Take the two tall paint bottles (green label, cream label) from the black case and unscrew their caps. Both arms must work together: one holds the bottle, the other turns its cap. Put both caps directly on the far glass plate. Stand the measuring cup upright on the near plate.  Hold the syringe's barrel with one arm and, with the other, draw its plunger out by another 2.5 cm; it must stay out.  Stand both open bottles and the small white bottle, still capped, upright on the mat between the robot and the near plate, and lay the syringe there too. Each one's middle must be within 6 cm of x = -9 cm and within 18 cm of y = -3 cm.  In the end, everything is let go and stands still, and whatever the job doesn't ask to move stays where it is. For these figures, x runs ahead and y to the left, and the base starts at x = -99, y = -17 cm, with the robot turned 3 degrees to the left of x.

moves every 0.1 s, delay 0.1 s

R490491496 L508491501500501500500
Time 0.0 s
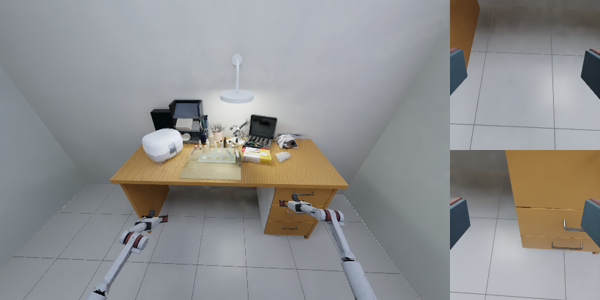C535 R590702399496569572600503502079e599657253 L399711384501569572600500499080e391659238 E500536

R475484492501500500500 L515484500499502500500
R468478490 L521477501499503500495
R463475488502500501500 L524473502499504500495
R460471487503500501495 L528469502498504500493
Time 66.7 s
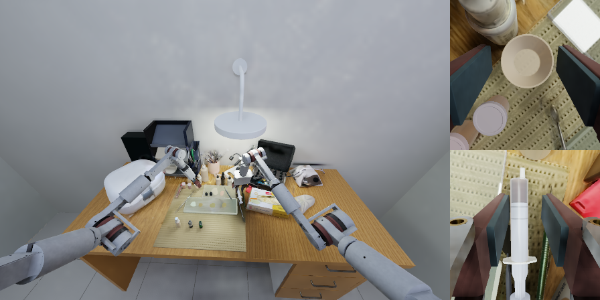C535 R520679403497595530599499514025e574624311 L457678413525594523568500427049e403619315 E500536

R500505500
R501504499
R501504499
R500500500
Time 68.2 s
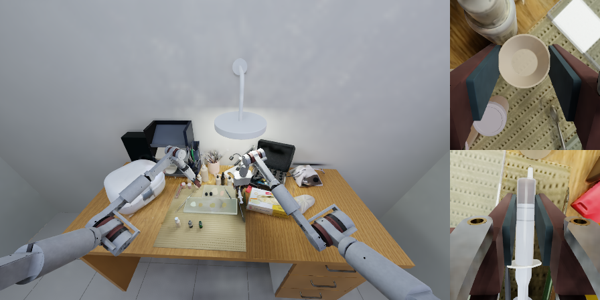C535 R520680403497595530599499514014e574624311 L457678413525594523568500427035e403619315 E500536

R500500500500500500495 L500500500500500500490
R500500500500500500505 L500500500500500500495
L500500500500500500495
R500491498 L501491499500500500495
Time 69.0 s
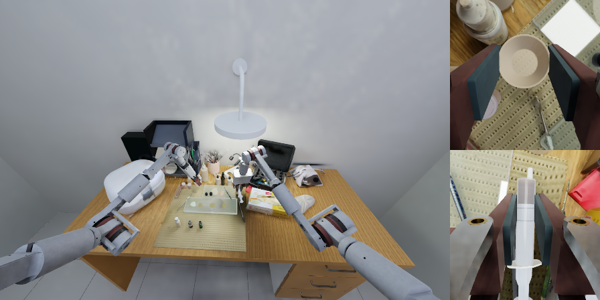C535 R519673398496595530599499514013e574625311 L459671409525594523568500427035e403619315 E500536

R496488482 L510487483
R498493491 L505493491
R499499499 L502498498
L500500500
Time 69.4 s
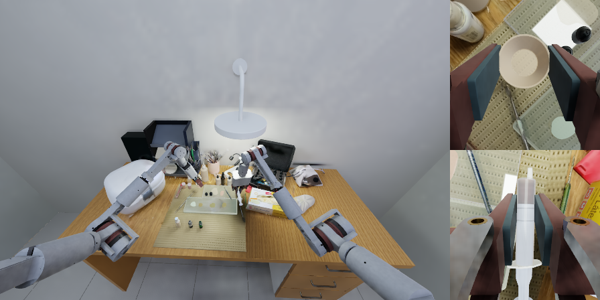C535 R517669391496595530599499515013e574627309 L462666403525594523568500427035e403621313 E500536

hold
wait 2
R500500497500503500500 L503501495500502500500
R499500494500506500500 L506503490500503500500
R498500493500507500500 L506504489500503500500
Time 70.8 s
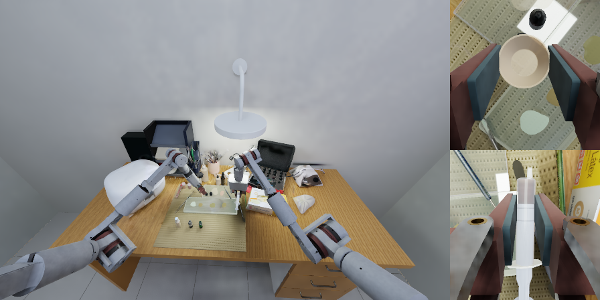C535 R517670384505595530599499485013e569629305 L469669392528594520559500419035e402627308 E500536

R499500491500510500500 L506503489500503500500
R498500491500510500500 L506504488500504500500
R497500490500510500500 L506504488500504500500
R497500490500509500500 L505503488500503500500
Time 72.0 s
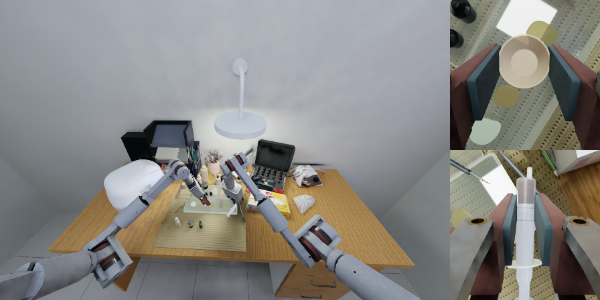C535 R515669372518595525581500441013e562629302 L476675380531594517548500412035e401633303 E500536

R497500490500510501500e499497503 L500502500500500500518
R499499492500510500500 L500500500500500500513
R498500491500510500500
R497500492500508500500 L500494499
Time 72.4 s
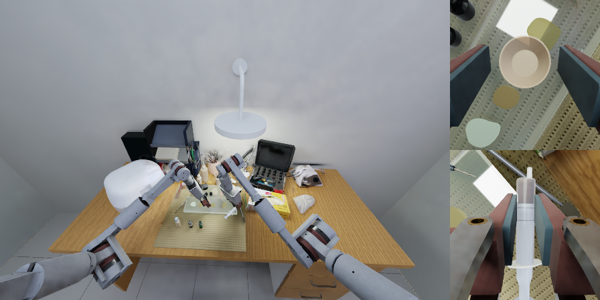C535 R514670368521595522570500429013e560628302 L476676380531594517548500412051e401633302 E500536

R498500494500506500500 L500489498500501499500
R498500495500505500500e503497505 L501486498
R499500495500504500500e504497506 L500487498
R501500498500503500500 L502489494501503498500
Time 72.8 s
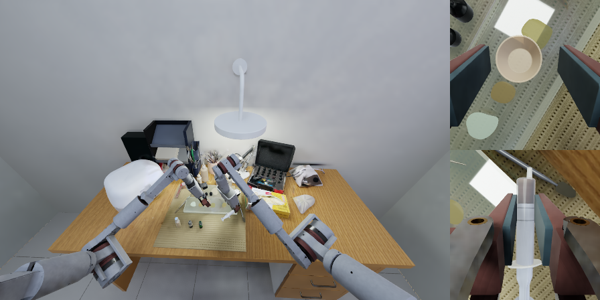C535 R512670364523595519564500423013e558627301 L476673378531594516546500411051e401633303 E500536

R499500497500504500500 L503491490501504497500
R499500497500504500500 L501492489501504497500
R499500497500503500500 L501493489501504496500
R499500496500503500500e503497505 L501493489501503496500
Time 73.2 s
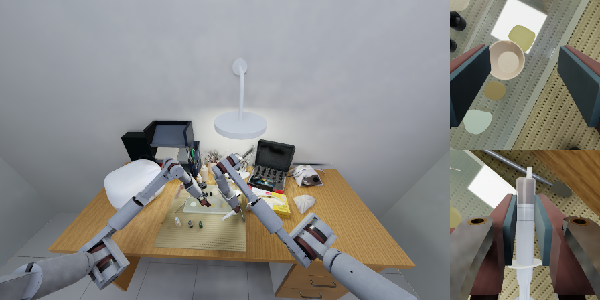C535 R513670363524595518559501419013e558627302 L477668374536592516541499409051e399633302 E500536

R499500496500503500500e504497506 L502493489501504497500
L501495492500503498500
R500500498500503500500 L501495492500502498500
R499500495500506500500 L502493490501503497500
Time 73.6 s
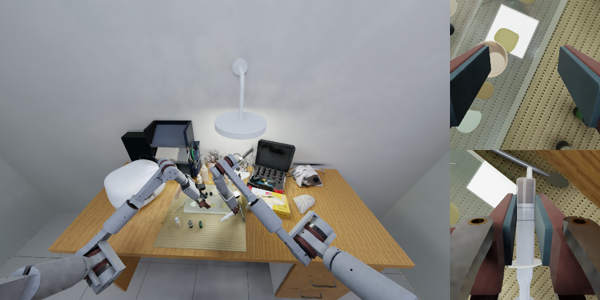C535 R512670362525595517556501417013e558626303 L478665370541590515537498407051e396635299 E500536

R498500494500506500500 L502492489501504496500
R499500496500504500500 L501494492500503497500
R499500494500506500500e501497504 L500495492500503498500
R498500491499509500500e499497503 L502494490501504497500
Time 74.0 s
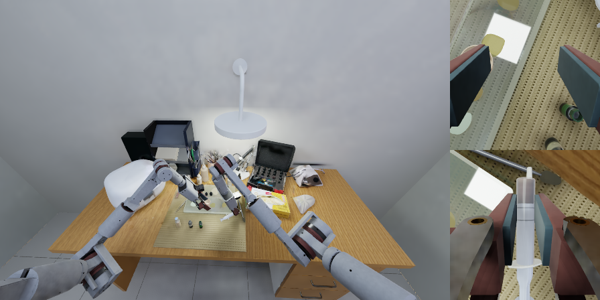C535 R512670360526595515548501412013e557626302 L478662366546588513532498405051e394636297 E500536

R499499492500510500500 L502496489501504496500
R498500491500510500500 L501497488501505496500
R497500490500510500500 L501500488501505495500
R497500490500510500500 L502502488501506494500
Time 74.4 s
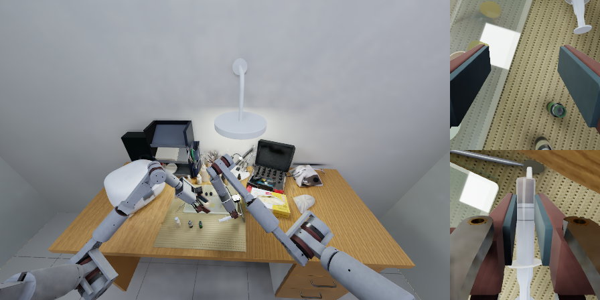C535 R512670356528595511534501406013e556625302 L479661361552585511525498403051e392638294 E500536

R497500490500509500500e499498501 L502503487501506495495
R497500491500509500500e501498503 L501503488501505496495
R500500496500506500500 L501502493500503497495
R499500495500505500500 L500502494500503497495
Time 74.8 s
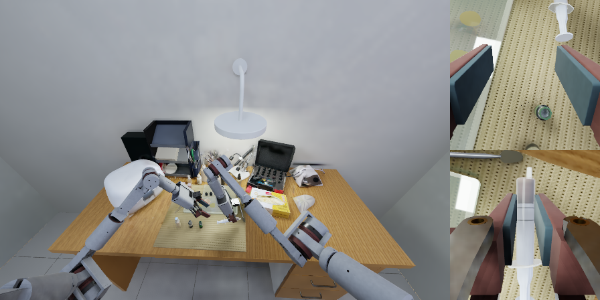C535 R511670352529595507520501402013e554625301 L480662356559581508517498401047e389641289 E500536

R498500493500506500500 L501503492501504496500
R498500494500506501500 L501503492501504497500
R499500495500505500500 L501502492500504497500
R499500496500503500500e503497505 L501502493500503497500
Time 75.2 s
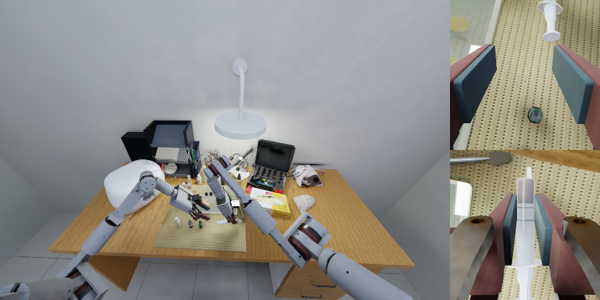C535 R511670350530595504511501401013e553625301 L481662353563577505510498401043e387643286 E500536

R499500497500503500500e505497506 L500502494501503498500
R500500498 L500501494501503498500
R500500499500501500500 L500501497
R499500499500502500500 L500501497500501498495
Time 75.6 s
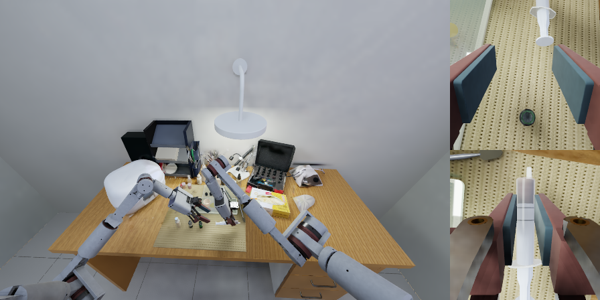C535 R510670348530595503508501400013e554624302 L481663351566575503506499400043e386644284 E500536

R499500498500503500500 L501501496500502498495
R499500498 L500502496500502498500
R500500498500502500500e504498505 L501501496501502498500
R500500498500503500500e505498505 L500502495500502498500
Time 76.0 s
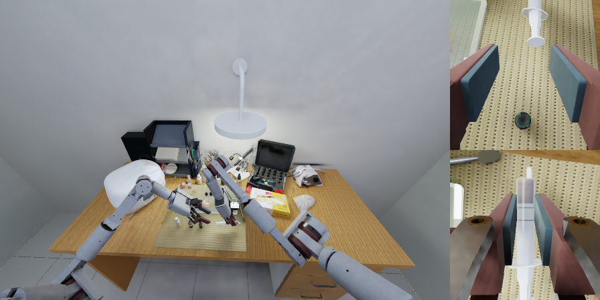C535 R509670347530595502504501400013e554624302 L482663349568573502503499400039e385644282 E500536

R500499499 L500501496
R500500498500502500500 L500500497501502499500
R499500498500503500500 L501501496501503498500
R499500497499503500500 L501501495500502498500
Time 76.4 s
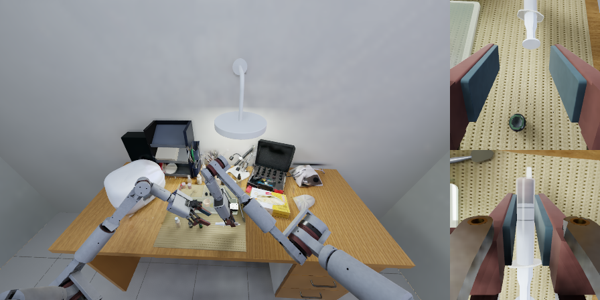C535 R509670346530595501501501400013e554624302 L482664347570571500500500400039e384645281 E500536

R499500497500503501500 L500501495500502498500
R499500498 L500501497
Re503498504
Re503497505
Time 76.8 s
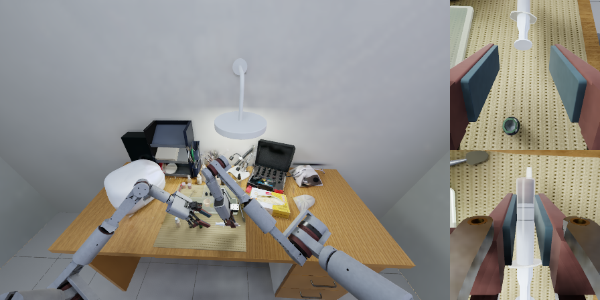C535 R509670345529596500497501400013e554624302 L483664346572570498497500400039e384645280 E500536

hold
hold
hold
hold
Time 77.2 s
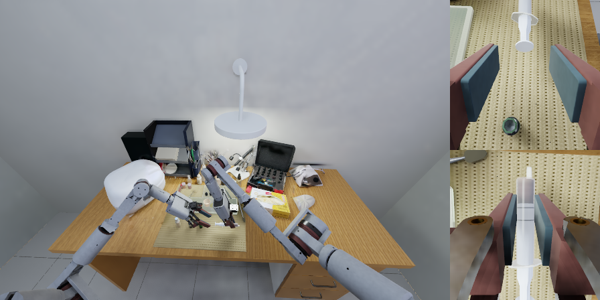C535 R509670345529596500497501400013e554624303 L483664346572570498497500400039e384645280 E500536

hold
hold
hold
L504504499
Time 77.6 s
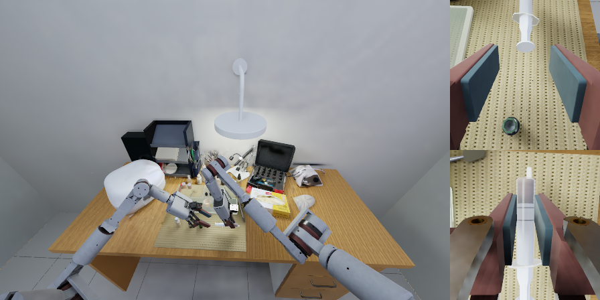C535 R509670345529596500497501400013e554624303 L483664346572570498497500400039e384645280 E500536

L508508499
L509509499
L510509499
L506506499
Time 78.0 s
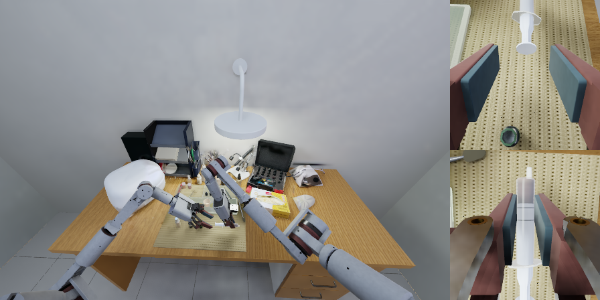C535 R509670345529596500497501400013e555624303 L485667346572570499498500400039e385646279 E500536

L505505499500501500495
L507507499500500500495
L506505499
L505505499500500500492
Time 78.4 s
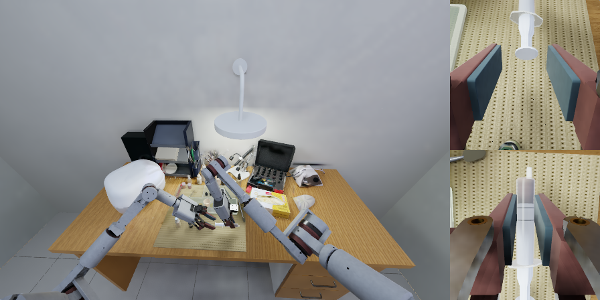C535 R509670345529596500497501400013e555624303 L488670346572570499497501400035e387647278 E500536

L505505499500500500495
L503503499500501500490
L500501500500501500490
L500500500500500500490
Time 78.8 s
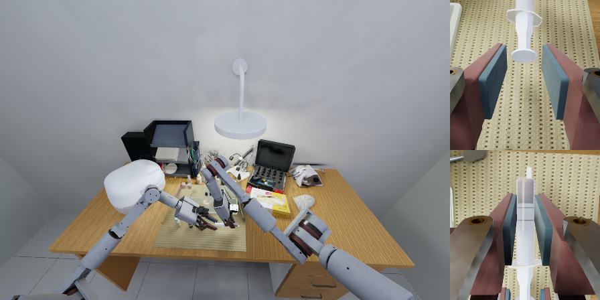C535 R509670345529596500497501400013e555624303 L489672345572570498497500400024e388648278 E500536

L500500500500500500490
L500500500500500500491
L500500500500500500492
L500500499500500500495
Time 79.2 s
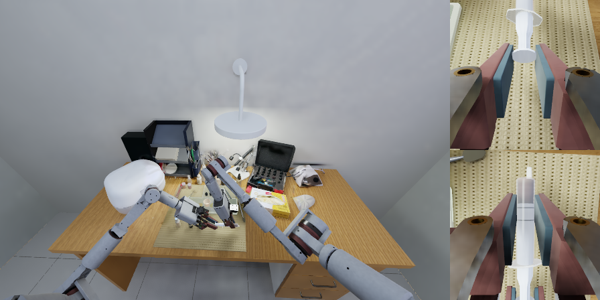C535 R509670345529596500497501400013e555624303 L489672345572570498497500400017e388648278 E500536

L500500500500500500495
L497500500500500500505
L494500500
L494500500
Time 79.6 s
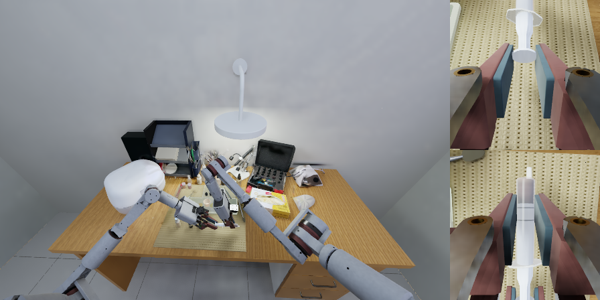C535 R509670345529596500497501400013e555624303 L489672345572570498497500400017e388648278 E500536

L495500501
L495500500
L495500500
L495500500
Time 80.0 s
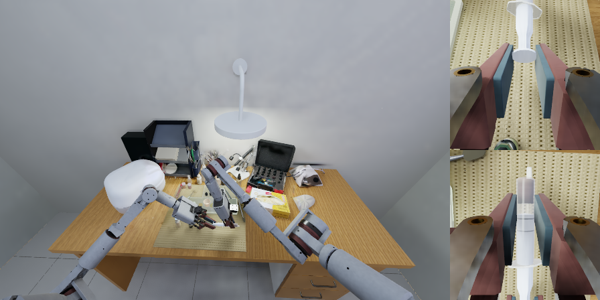C535 R509670345529596500497501400013e555624303 L487671345572570498497501400017e386647277 E500536

L496500500
L496500500
L495499500
L495499501
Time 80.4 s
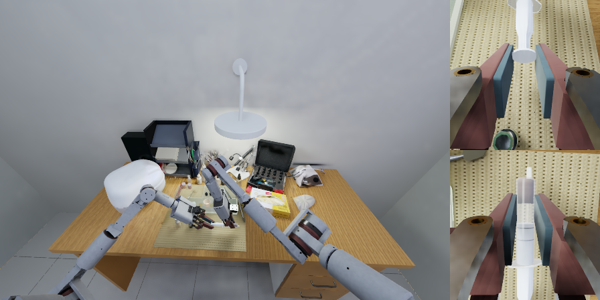C535 R509670345529596500497501400013e555624303 L485671345572570498497501400017e385647277 E500536

L497500500
L497500500
L496500500
L496500500
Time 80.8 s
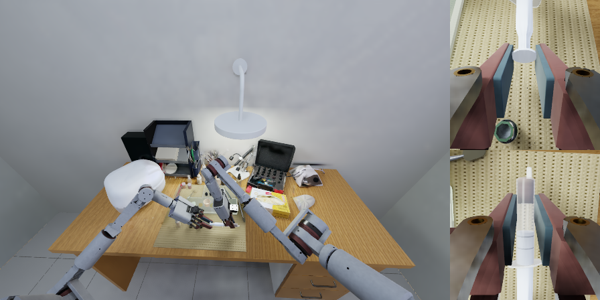C535 R509670345529596500497501400013e555624303 L483671345572570498497501400017e384647277 E500536

L495500500
L497500500
hold
hold
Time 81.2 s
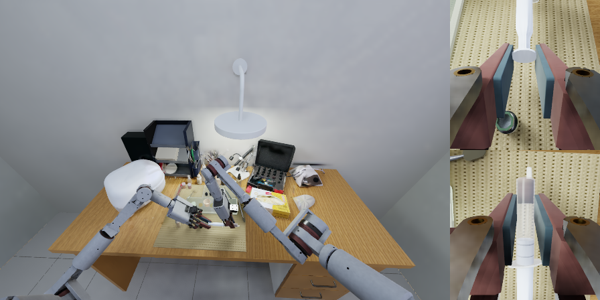C535 R509670345529596500497501400013e555624303 L482671345572570498497501400017e383647277 E500536

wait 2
L500500500500500500519
L500500500500500500519
L500500500500500500514
hold
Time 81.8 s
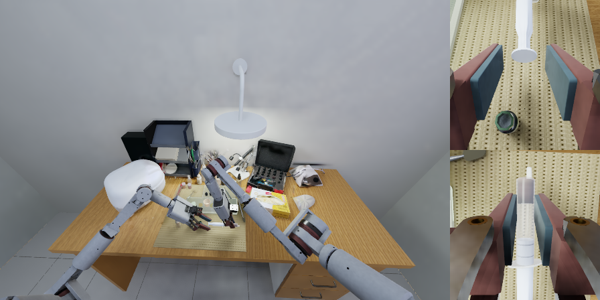C535 R509670345529596500497501400013e555624303 L482671345572570498497501400034e383647277 E500536

hold
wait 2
R500505500 L498498501
R500510500 L496496502
R500511499 L495494502
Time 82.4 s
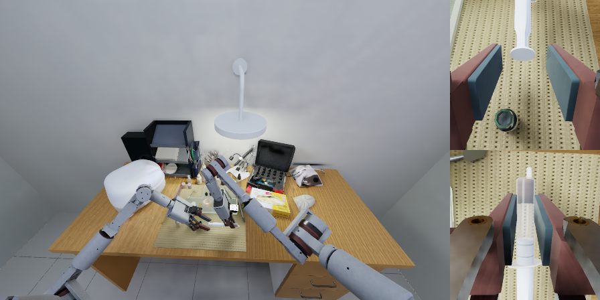C535 R509671345529596500497501400013e555624303 L481671345572570498497500400034e383647277 E500536

R501511499 L494493503
R501511500 L493493504
R500512500 L493492504
R500511500 L493492503
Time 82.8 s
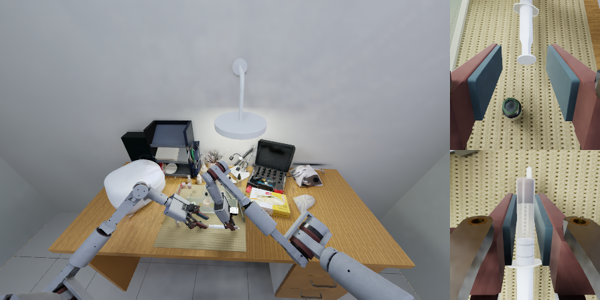C535 R509676345529596500497501400013e555626301 L479668346572570498496500400034e381646278 E500536

R500509499e504499503 L494493503
R500508500e504499504 L495495502
R501507501 L496496502
R500503500500501499523 L498498501
